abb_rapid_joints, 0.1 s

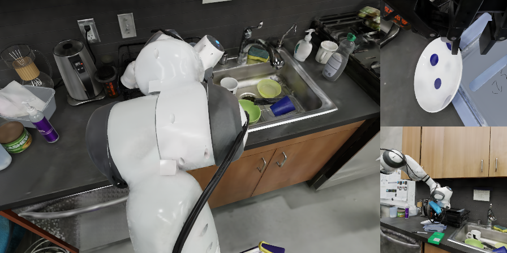R joints 4 24 -25 -107 51 118 -35, 629 -95 230, 20 51 -84, -19 -81 -55, 31. Camera 0 19 927, 57 -21 -79, -34 -94 1
MoveAbsJ [3.6,24.0,-25.5,-107.1,51.2,117.8,-35.0], vmax, fine, tool0;
g_MoveTo 30.6;

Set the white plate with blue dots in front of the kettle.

MoveAbsJ [4.0,24.7,-25.0,-107.3,51.8,118.8,-35.2], vmax, fine, tool0;
g_MoveTo 29.9;
